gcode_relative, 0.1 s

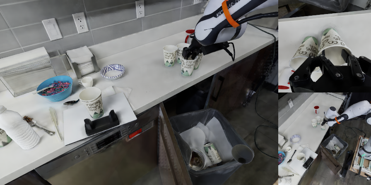R 670 -83 99, 38 -4 -92, 11 99 0, 52. Camera 160 519 517, 67 -36 -65, -52 -85 -7

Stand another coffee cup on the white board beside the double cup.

G91 G1 X0.0 Y0.4 Z0.2 A0.0 B0.0 C0.0 S52.7
